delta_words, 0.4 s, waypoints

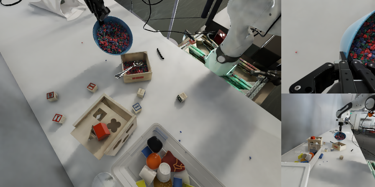R -170 368 532, -5 100 8, 75 9 -66, 4. Camera 542, 1 89 45, 100 -1 0

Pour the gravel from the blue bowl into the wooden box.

R right 3 up 9 near 1 tipnear 1 tipleft 1 close 4
